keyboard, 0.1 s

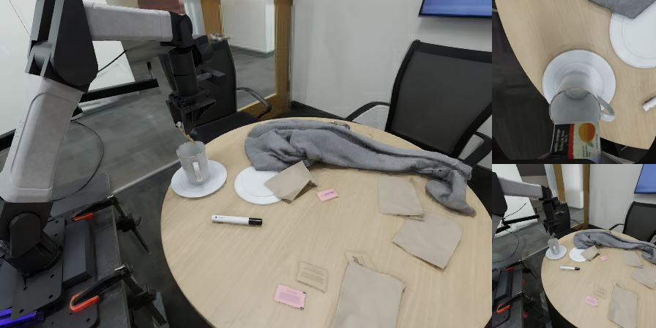R -211 325 600, -2 100 3, 65 4 -76, 55. Camera 535, -5 62 78, 100 8 0

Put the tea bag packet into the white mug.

> a1 f6 w1 k1 x2
